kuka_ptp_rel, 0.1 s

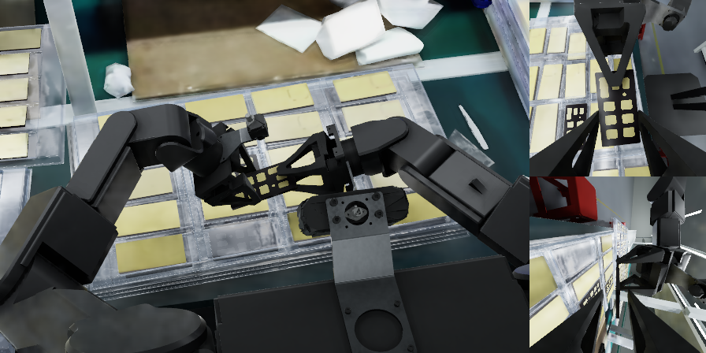R joints -38 25 49 -73 59 5 -58, 471 -14 115, -1 97 -26, 0 26 97, 35. L joints 48 -22 -48 69 53 -62 -58, 468 43 113, -2 -65 -76, -100 3 0, 54. Camera -355 150 1170, 62 -10 -78, -16 -99 0

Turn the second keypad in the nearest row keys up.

R: PTP_REL {A1 0.01, A2 0.93, A3 -0.18, A4 -0.30, A5 -0.45, A6 -0.13, A7 -0.53}
R: GRIP(36.1)
L: GRIP(45.1)
